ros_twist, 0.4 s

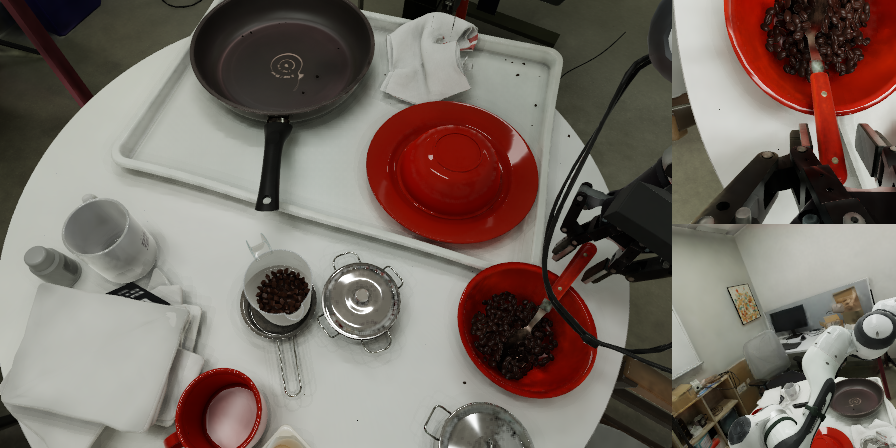R 646 446 80, 22 -17 -96, -13 -98 14, 39. Camera 970 306 584, -38 -25 -89, -53 85 -1

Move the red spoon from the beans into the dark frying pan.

twist: {linear: {x: 0.000, y: 0.001, z: -0.001}, angular: {x: 0.00, y: 0.01, z: 0.01}}
gripper: {position: 0.000}
